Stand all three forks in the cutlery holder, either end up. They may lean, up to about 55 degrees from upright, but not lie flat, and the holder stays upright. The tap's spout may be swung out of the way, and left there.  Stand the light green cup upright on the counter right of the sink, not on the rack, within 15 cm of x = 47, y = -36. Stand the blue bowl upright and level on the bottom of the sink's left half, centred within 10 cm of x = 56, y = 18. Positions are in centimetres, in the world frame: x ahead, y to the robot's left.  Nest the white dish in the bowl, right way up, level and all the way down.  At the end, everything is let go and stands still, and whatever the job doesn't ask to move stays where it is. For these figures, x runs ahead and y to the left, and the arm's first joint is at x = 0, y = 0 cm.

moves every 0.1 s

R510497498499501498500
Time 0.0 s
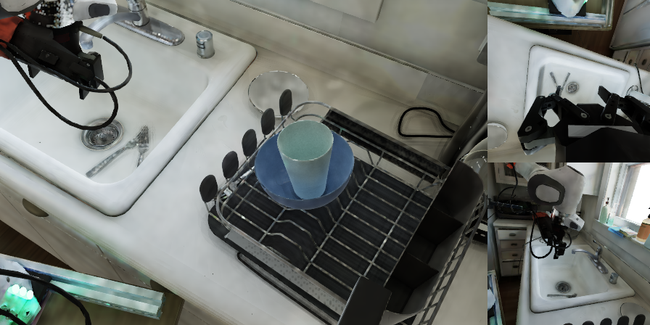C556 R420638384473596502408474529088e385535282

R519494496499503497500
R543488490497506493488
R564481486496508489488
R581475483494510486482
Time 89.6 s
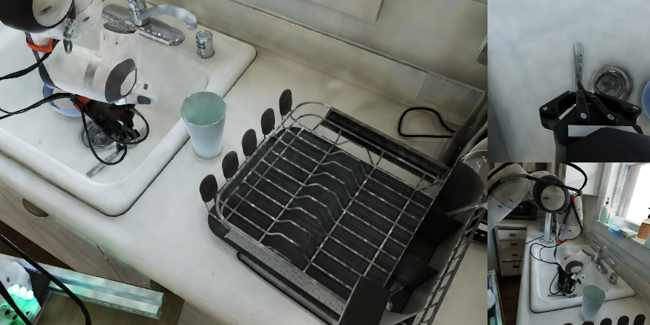C556 R419731419480596480427500569001e424570370

R502510502
R502510501
R501501500
R500492498
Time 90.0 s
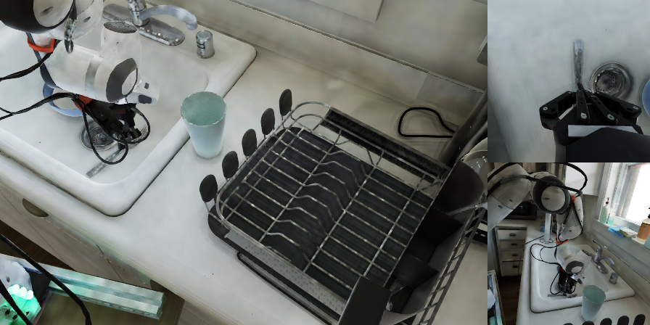C556 R420731420481596481428500569001e424570369

R499474498
R499457498
R499442497
R497432493
R495437489
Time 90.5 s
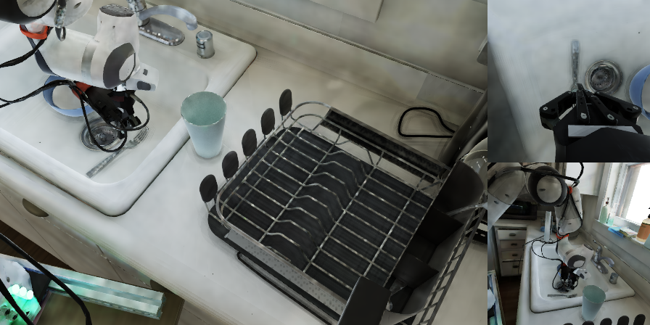C556 R421721423483597482427500569001e422564366

R494445486
R493462484
R493475484
R493484485499501503500
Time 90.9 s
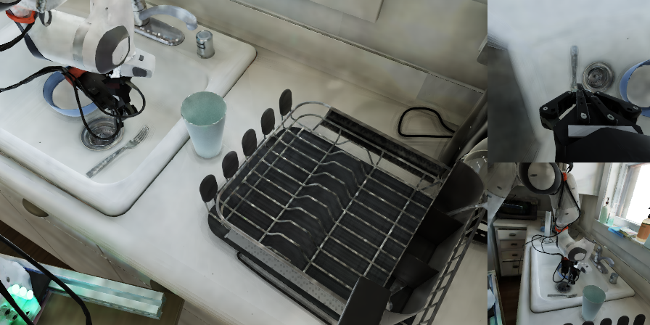C556 R421713422484597482428501569001e419557362

R493487486499501503500
R493487488499501503500
R495487491
R497489494
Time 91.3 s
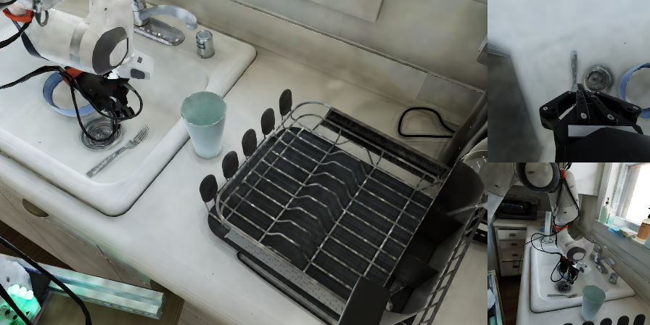C556 R420711420481596481429500570001e419556360

R499493497
R499498498
hold
R500503501
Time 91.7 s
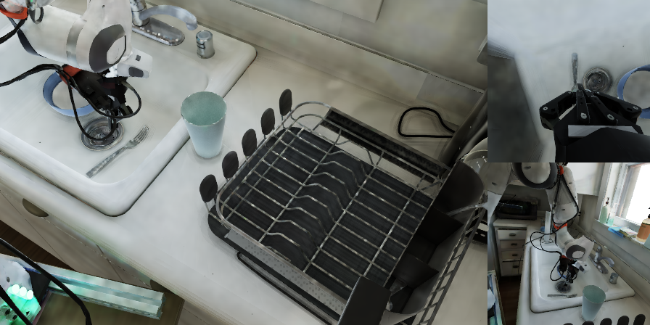C556 R419709419481596481428500570001e419554358

R500503502
R500503503
R500503503
R501503503
R501503503
R500503503
R500503503
R502512504500500500514
R503520505500500500509
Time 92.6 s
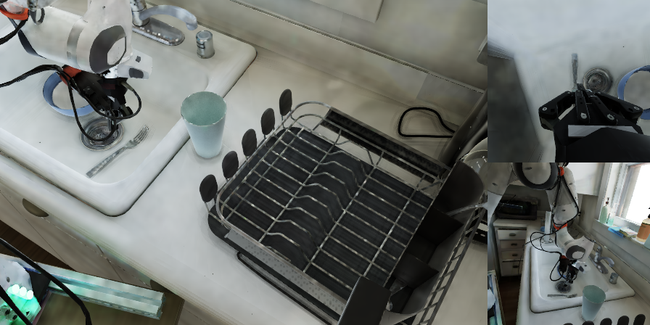C556 R419710419481596480428500570008e419555359

R505534506500499500521
R507546507501499499513
R507552506501499498518
R506553504501499498509
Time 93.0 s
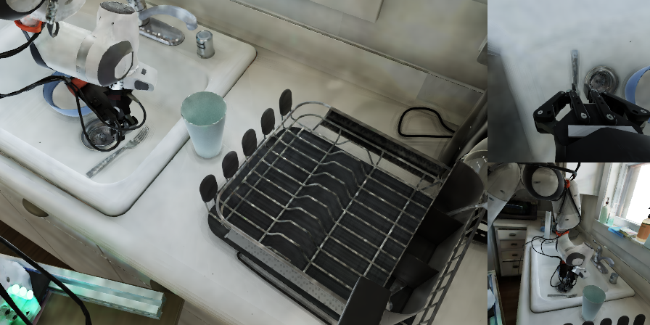C556 R419720419479596481429498570028e422562364

R504545503500498497505
R503537502500498497500
R504527502501497497500
R504519502501498496500
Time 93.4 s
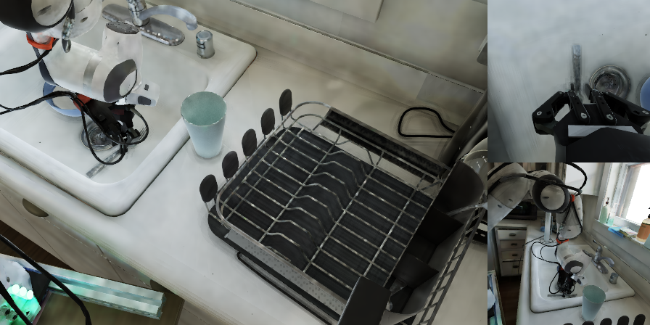C556 R418731418478595480429498570031e424570369

R505514502501498496500
R506511501501498496500
R506508502501498496500
R506506502501498496500
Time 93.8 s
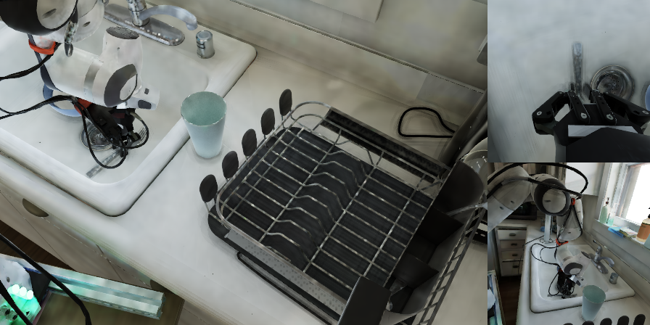C556 R418734418478596480429498570031e424572371

R506504502501498496500
R506504502501498497500
R506504502501498497469
R506505501501498497469
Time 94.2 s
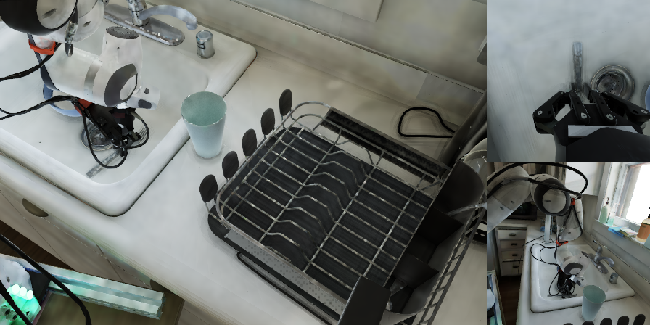C556 R418734419479596480428498570022e424572371

R505505501501499497473
R503505501500499497483
R502505500500500498491
R502505500500500498491
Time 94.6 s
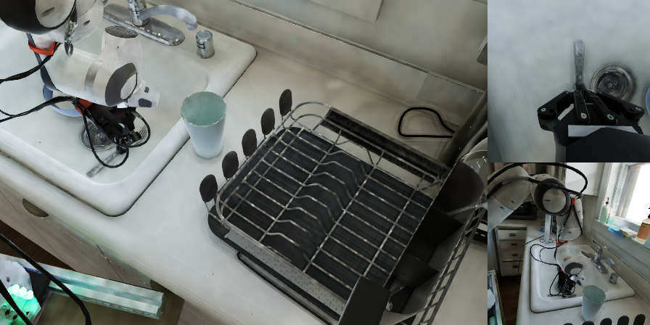C556 R419734419480596480427499568009e424572371

R502505499500501498491
R502505499
R502496499
R502486499
R502468499
R502450499
R501436497
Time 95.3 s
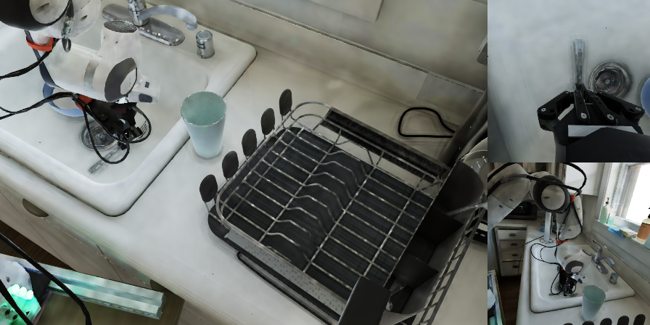C556 R420729421482597482427499568009e423569370

R497428492
R494435489
R493445486498502502491
R493462484498502502491
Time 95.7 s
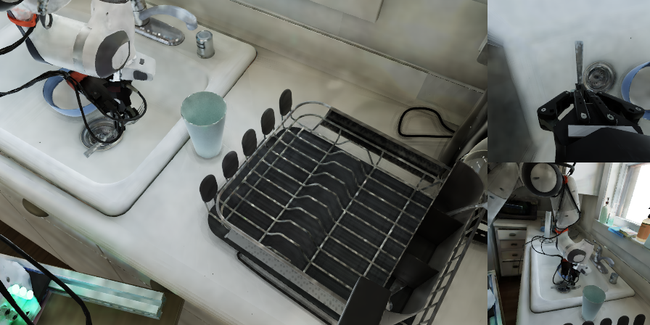C556 R421714423484597482426500568009e419559364

R493476484498502503491
R493485485498502503491
R493488487498502503491
R493489489498502503491
